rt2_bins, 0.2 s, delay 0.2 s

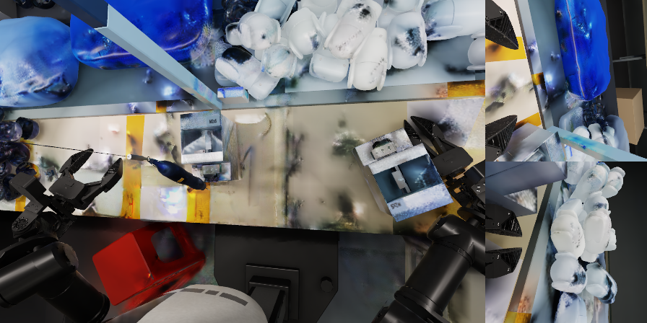R 469 -439 36, 83 47 -28, 48 -88 -6, 16. L 378 341 220, 79 -20 -58, -26 -97 -1, 92. Camera 309 -210 849, 7 27 -96, 2 -96 -27

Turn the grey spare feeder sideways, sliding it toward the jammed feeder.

0 128 136 128 127 130 136 205 128 128 128 128 128 128 0
